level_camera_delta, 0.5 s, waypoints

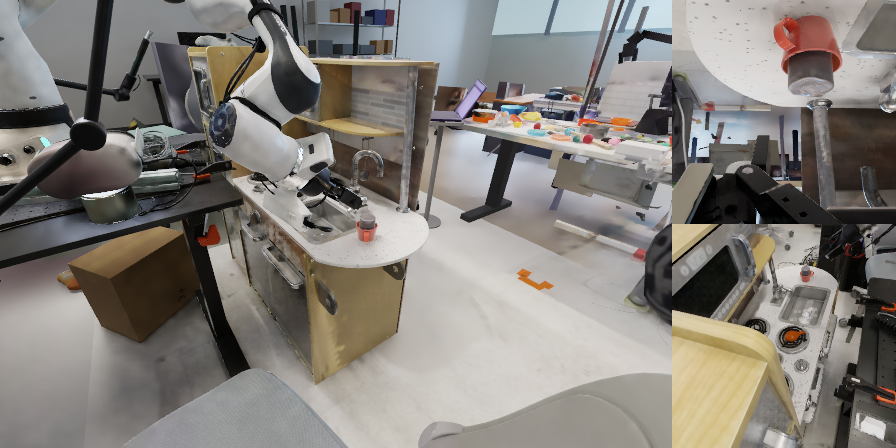R 25 311 660, 57 64 52, -67 -1 75, 79. Camera 447, 0 49 87, 100 0 0

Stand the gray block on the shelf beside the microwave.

R551549536513500486499
